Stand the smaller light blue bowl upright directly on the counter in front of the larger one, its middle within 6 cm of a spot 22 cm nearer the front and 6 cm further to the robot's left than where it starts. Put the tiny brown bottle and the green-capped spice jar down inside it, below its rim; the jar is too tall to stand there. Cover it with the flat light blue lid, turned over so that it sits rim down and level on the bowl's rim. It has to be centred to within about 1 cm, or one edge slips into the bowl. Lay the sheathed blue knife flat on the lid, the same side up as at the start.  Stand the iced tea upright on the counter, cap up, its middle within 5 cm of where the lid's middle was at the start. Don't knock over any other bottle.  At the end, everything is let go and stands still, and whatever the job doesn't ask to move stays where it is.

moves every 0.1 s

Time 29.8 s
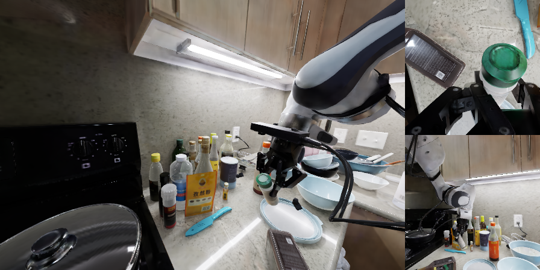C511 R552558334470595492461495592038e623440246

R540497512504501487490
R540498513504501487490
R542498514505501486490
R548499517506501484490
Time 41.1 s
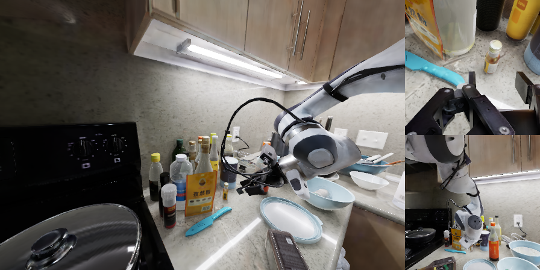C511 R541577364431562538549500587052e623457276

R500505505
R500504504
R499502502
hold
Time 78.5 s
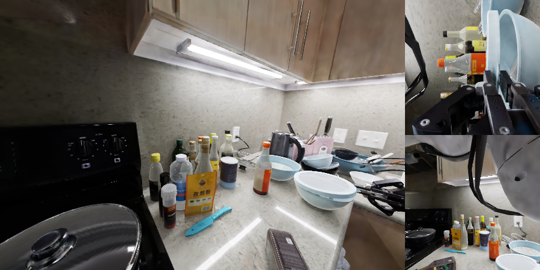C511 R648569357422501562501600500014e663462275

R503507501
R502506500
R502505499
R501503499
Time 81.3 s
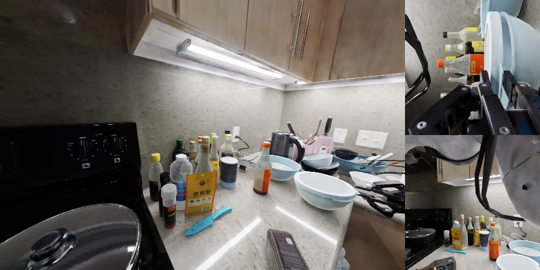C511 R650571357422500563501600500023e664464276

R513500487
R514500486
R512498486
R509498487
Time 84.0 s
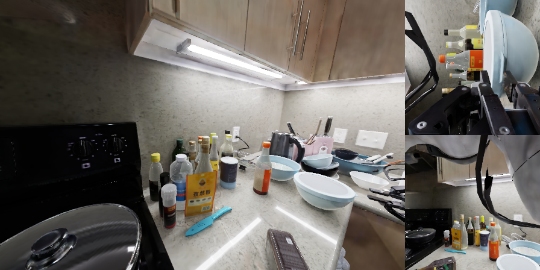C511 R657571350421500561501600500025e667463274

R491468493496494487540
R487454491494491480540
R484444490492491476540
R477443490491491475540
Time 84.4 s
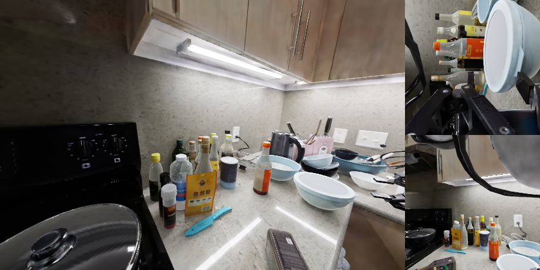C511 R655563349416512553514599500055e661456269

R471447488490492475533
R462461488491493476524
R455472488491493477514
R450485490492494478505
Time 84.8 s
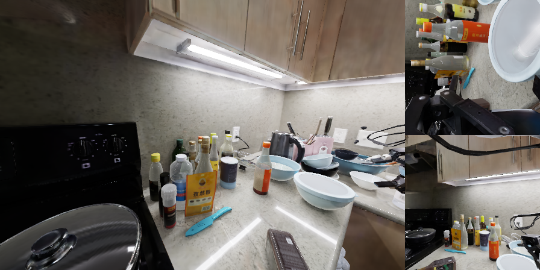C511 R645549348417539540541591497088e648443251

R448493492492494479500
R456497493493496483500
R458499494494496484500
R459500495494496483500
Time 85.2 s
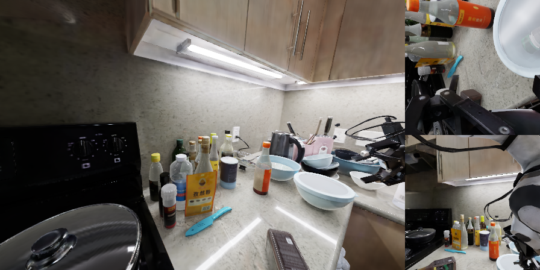C511 R630548348422555529557582497088e641439243

R464500495494497485500
R461499496494497484500
R462499497495497484500
R464499497496498484500
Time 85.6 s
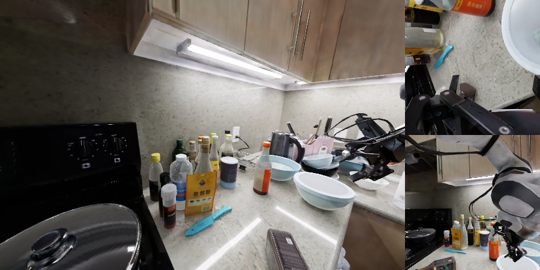C511 R618549348429567520569573499088e637438239

R475498497497500489500
R480498498497501490500
R485498498498501491500
R486498499498502492500
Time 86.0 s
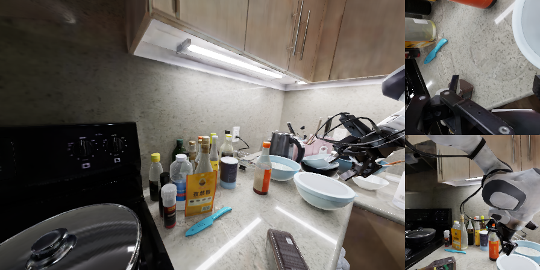C511 R611549347435574515575566501088e635438238

R485497500498502493500
R487497501499502493500
R489496502499502494500
R490496503499503494500
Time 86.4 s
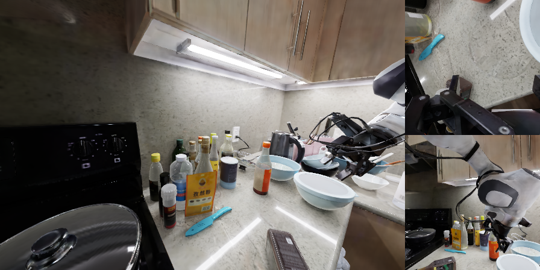C511 R608549347438577512578562502088e634437237

R490495504499503495500
R490495504499503495500
R493496504500503496500
R496496504500504497500
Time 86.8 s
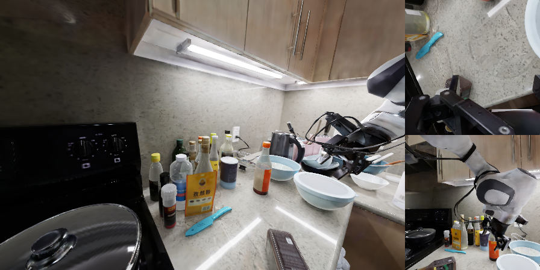C511 R605549347441580510580559503088e633437237

R498496503500504497500
R499496503500505498500
R499496503500505498500
R498496503500505498500
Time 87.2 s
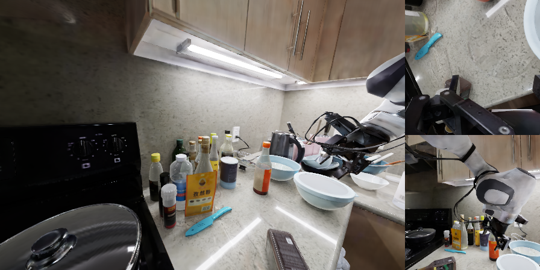C511 R605549348442580511581559502088e633437237

R498496502500504499500
R498497500
hold
R501501498
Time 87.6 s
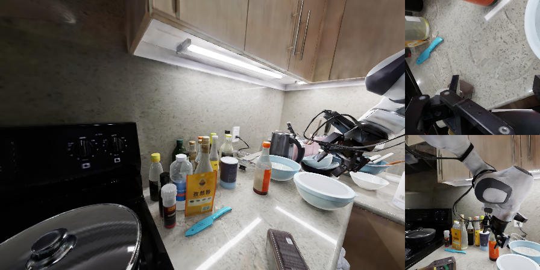C511 R604548348442581512581558500088e633437236

R501502497
R501503497
R501502498
hold
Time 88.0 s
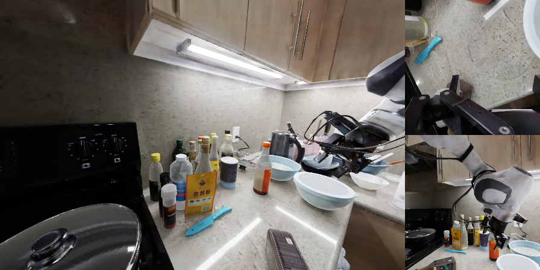C511 R604548348443581512582558499088e633437236

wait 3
R499500500501498500500e500500500
R495501498502495499500e499500500
R490503495504490498500e498500500
R484505491507483496500e496500500
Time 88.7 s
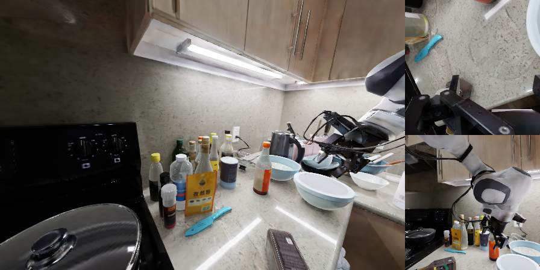C511 R603548347443581511582557504088e633437236

R478507487509477494500e495500500
R474509484511471493500e494500501
R471511481513466493500e493500501
R468512478515461493500e492501501
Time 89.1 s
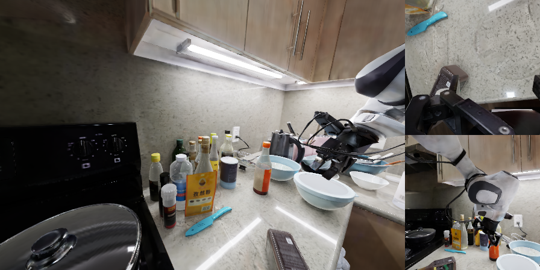C511 R594551342446584504580550533088e631437236

R466513475516456493500e491501501
R465515473516452493500e490501501
R465515471517449494500e490501501
R465516468517446495500e490501501
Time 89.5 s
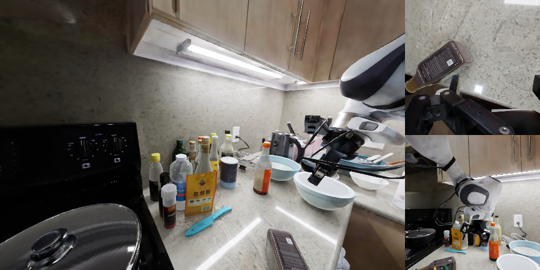C511 R582554334453588494558536574088e628437235

R466516466517444496500e490501501
R466517465516442496500e490501501
R468517464516441497500e490501501
R469516464515440498500e490501501
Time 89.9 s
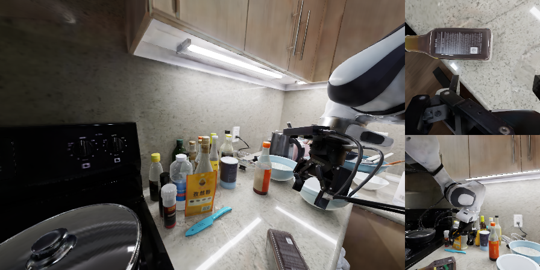C511 R570559322465592484507520598088e625438234

R471516464513440500500e490502502
R473516465512441500500e490502502
R475515466510442501500e491502502
R478514467509444501500e492502502
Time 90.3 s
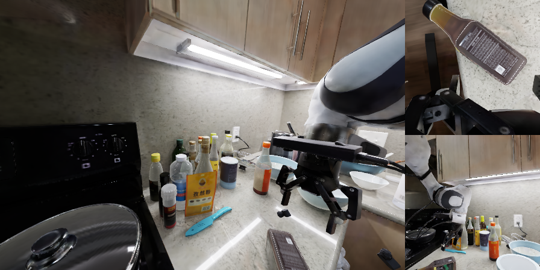C511 R561563310477595479451508587088e621438233

R480513469507446502500e493502503
R482512471506449502500e494501503
R484511474505453502500e495501504
R486510477503458502500e496501504
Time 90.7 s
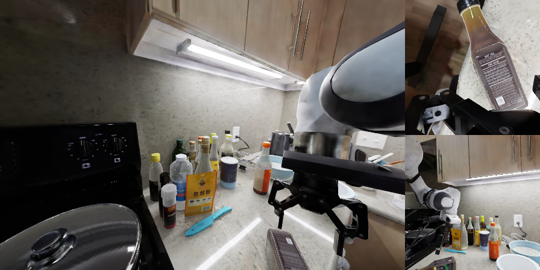C511 R555566300489597477415503553088e619438231

R488508481502463503500e496501505
R489507484501469503500e497501506
R492505489500476502500e498501506
R495504494500483502500e499501507
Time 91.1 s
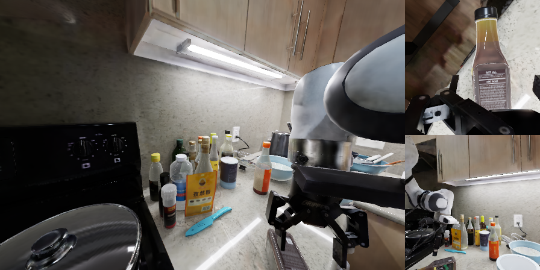C511 R552568295495597477404501527088e618438230

R497503498499489502500e500501508
R498502501499493502500
R498502502499496501500
R498502502499497501500
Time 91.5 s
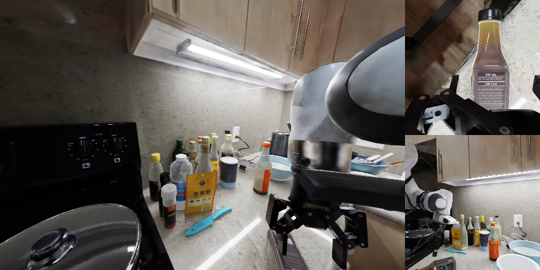C511 R552568294495597477402501522088e618438230

R498501502499497501500
R497501502498498501500
R497501502
R496500502
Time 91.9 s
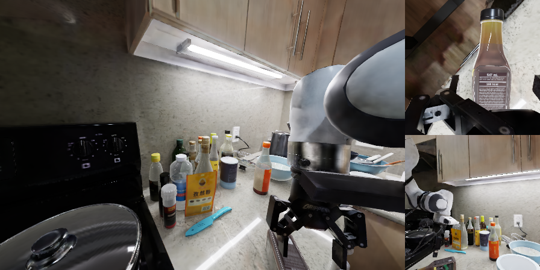C511 R553569294496597477402501520088e618438232

R496499501
R497498501
R498498500
hold
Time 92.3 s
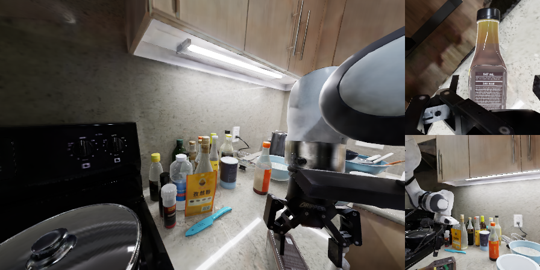C511 R551568295495597476402500520088e618438233

hold
R502499499
R502499499
R502499499
R502499499
R502499499
R502499499
R502499499
R502506502507500498500
R503513506513501497500
R503519509519502497500
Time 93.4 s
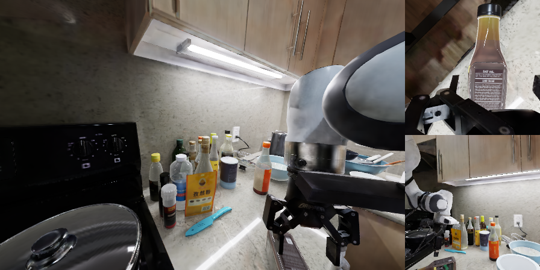C511 R551570296496598481402500519088e618438233

R503524508522502496500
R505530508523503496500
R505532509521503496500
R503526506515503499500
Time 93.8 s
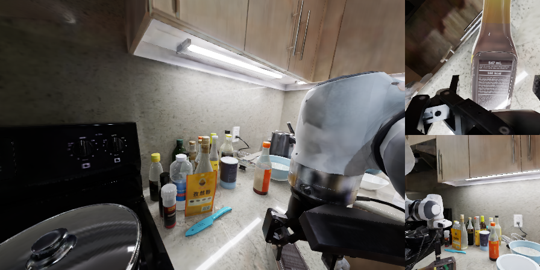C511 R553576299503600500402503519088e617438232

R499526503508502502500
R495524501503502504500
R494524500501502504500
R492523497499502505500
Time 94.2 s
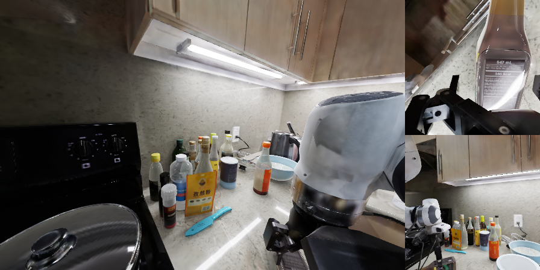C511 R555582301506599509402504520088e619439239

R491520496499502505500
R490518496498502505500
R489516495499502505500
R488514495499501504500
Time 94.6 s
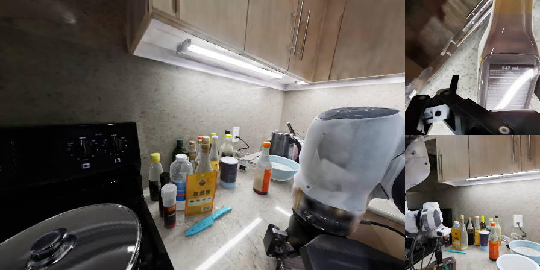C511 R556586301505599509402503520088e621441247

R488514495499501504500
R488511495499501504500
R488508495499501504500
R489506495499501504500
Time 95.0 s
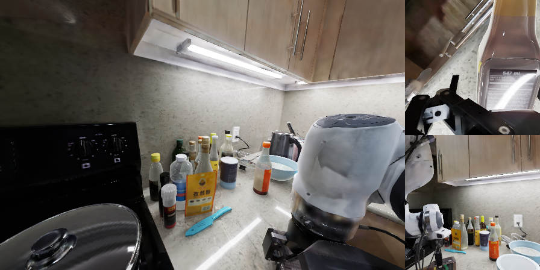C511 R556589301505599509402503520088e621442250

R489504496499501504500
R489503496499501504500
R490503496499501504500
R492503496499501503500
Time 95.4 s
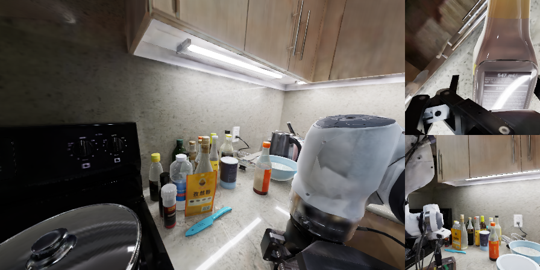C511 R554589301503600509402501520088e621442251

R495503497
R497502498
hold
hold
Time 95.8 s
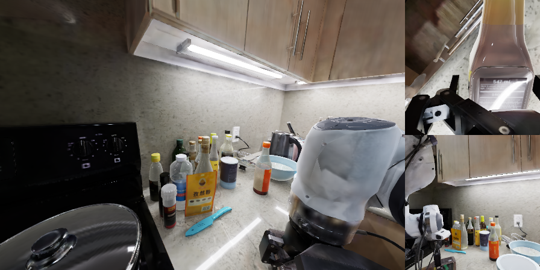C511 R553590300502600508402500521088e621443252

hold
hold
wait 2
R501499500500500500460
R501499500500500500460
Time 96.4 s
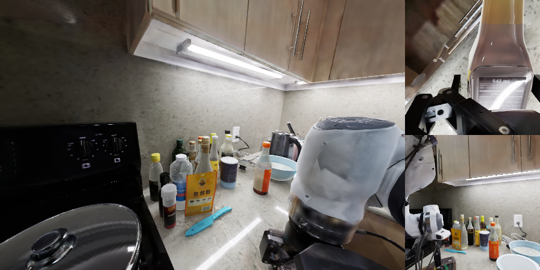C511 R553590300502600508402500521084e621443252

R501499500500500500460
R501499500500500500460
R501500500500500500460
R501500500500500500460
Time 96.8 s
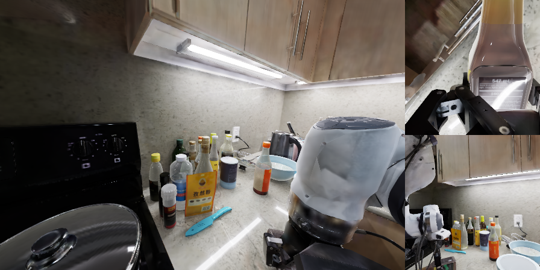C511 R552590300502600508402500521064e621443252

R501500500500500500460
hold
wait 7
R498480507498495495490
R495460514495490490490
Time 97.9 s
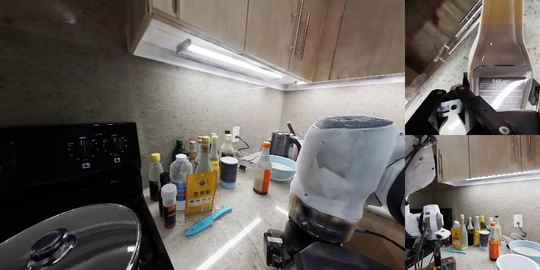C511 R553589300502600508402500521064e622443252

R497453520493485486490
R497451525493482484490
R501461524492480483490
R505471520490480483490
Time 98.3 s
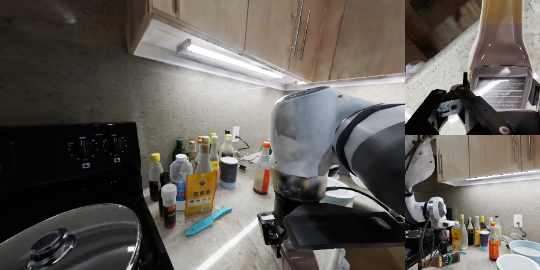C511 R554579306516599502401516506064e621442250

R506480519489480483490
R506485520488479483490
R506487522488479483490
R506487523488479482490
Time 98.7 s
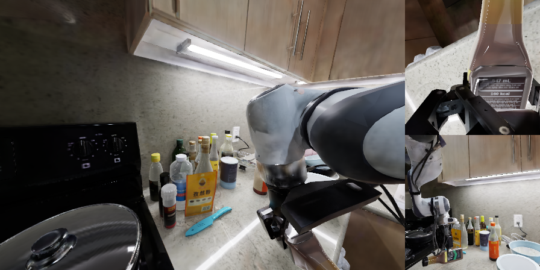C511 R559574310533595497406532485064e622445258

R507486524488480482490
R507485524489480482490
R507485524489480482490
R508484524489479481490
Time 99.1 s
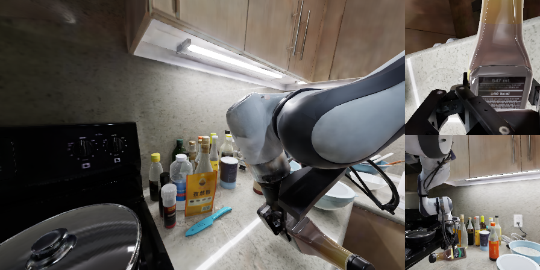C511 R563572316550586495419545462064e619452269

R509483523489479481490
R509482523489479480490
R509481524489480480490
R510481524490480480490
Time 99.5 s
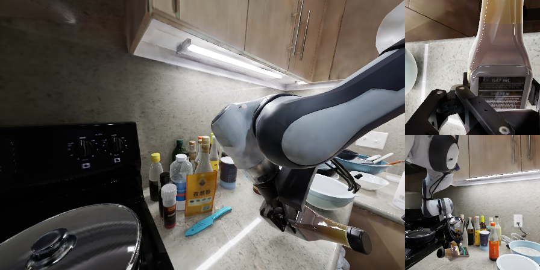C511 R567570320563578498435551444064e616457274

R510480524490480480490
R511480524490480480490
R511479524490480479490
R511479524490480479490
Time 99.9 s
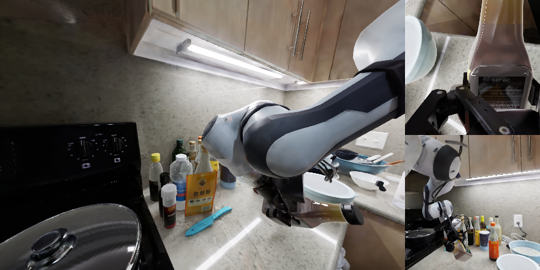C511 R571568327576565505459554427064e611462278

R510480523490480479490
R509481523491480479490
R507482523491480478490
R507483524491480478490
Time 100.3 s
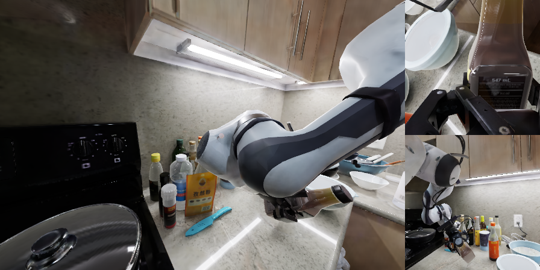C511 R575567332584553515484551416064e607466280

R506484524491481478490
R505485524491481478490
R505485523491481478490
R505484523492481477490
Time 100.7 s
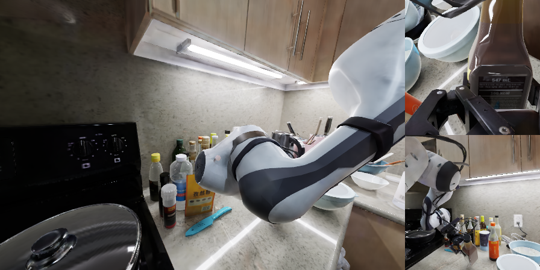C511 R577568338587542526505544410064e604469281

R505483522492480477490
R506483522493480477490
R507482521493479477490
R507481521493479477490
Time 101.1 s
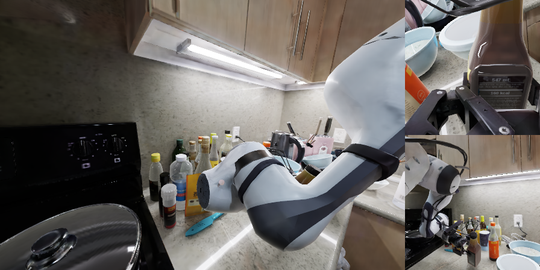C511 R579569345586529541532530410064e603471282

R507481520493479477490
R506481521493479477490
R505482521493479477490
R504482521493478478490
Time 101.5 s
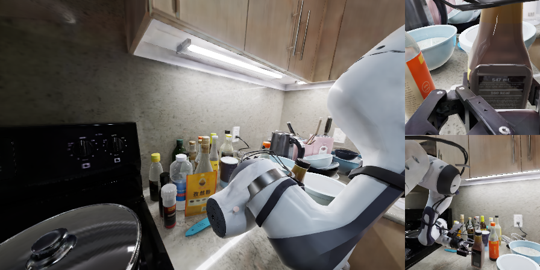C511 R582569350582519554553514416064e603472283

R502488517496482482490
R501491512498487487490
R499491509500491490490
R496491508501493492490
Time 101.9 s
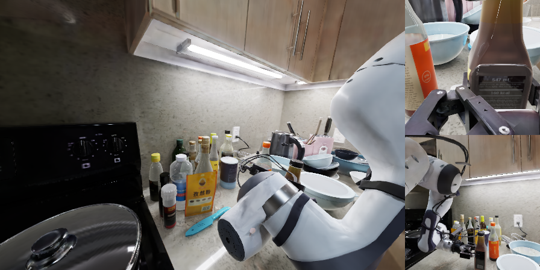C511 R584572353577514562562504422064e603472283

R495491507501494493490
R494492507501494494490
R494493507502494494490
R495495507502495494490
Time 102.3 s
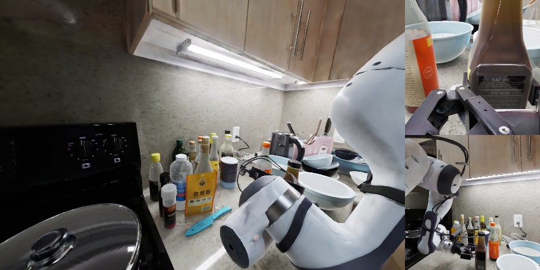C511 R584573353576513564564502424064e603472283

R495496506502495495490
R496496505501496495490
R496496505501497496490
R496496504501497497490
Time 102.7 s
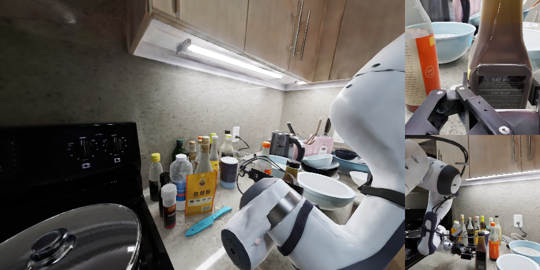C511 R583573354575511565566501425064e602473283

R496496504502497497490
R496496504502497497490
R496496504501498497490
R497496502
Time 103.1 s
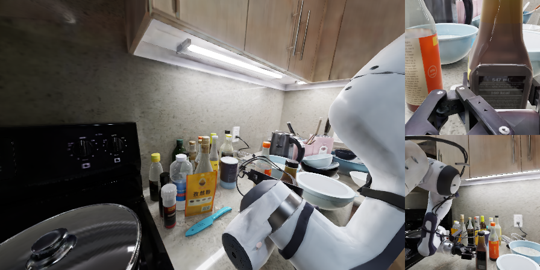C511 R583573355574510567567500426064e602473283

R498496501
R498496501
R499496501
R499496501
R499496501
R500496501
R500496501
R500496500
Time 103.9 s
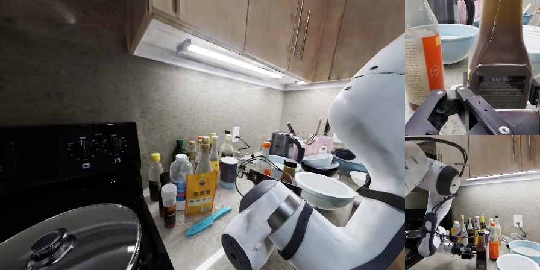C511 R582573355573509568568499427064e601473283

R500497500
R501497499
R501498499
R501498499
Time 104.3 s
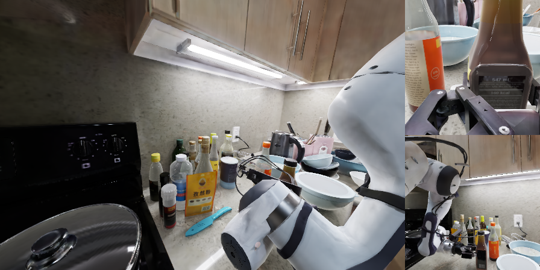C511 R582572355573509567568499426064e601473283

hold
hold
hold
R500500499500500500524
R500500499500500500524
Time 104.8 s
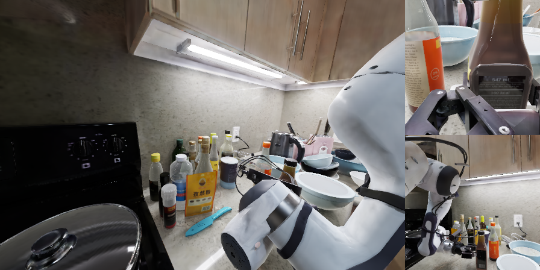C511 R582572355573508567568499426064e601473283

R500500499500500500524
R499503499499500501517
R500508499498499502508
R501510498
